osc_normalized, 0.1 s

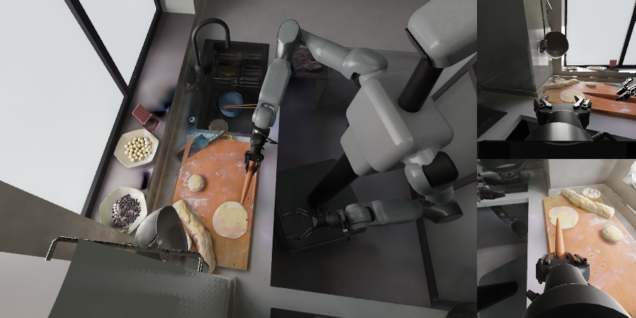R 487 -84 282, 27 46 -85, 86 -51 0, 32. L 419 216 366, 95 -14 -28, -15 -99 0, 89. Camera 660 370 1468, -10 -41 -90, -97 24 0

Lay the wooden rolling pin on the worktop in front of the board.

[-0.101, 0.080, -0.019, -0.003, -0.012, 0.024, 1.00, 0.000, 0.000, 0.000, 0.000, 0.000, 0.000, -1.00]
